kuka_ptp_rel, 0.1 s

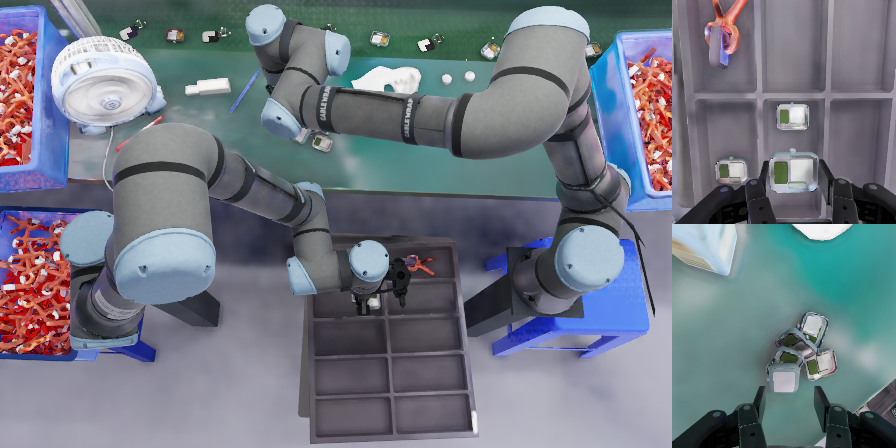R joints -20 -127 -75 -77 90 106, 360 110 80, -5 -15 -99, -59 -79 16, 51. L joints -168 -122 -119 -29 90 7, -25 -53 -79, -1 0 -100, -100 -8 1, 49. Camera -266 11 1134, 32 0 -95, 4 -100 1

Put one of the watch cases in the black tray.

R: PTP_REL {A1 0.71, A2 -0.72, A3 0.08, A4 0.07, A5 -1.43, A6 0.85}
R: GRIP(50.6)
L: PTP_REL {A1 -0.23, A2 -1.34, A3 -0.30, A4 2.03, A5 0.18, A6 -0.22}
L: GRIP(33.8)
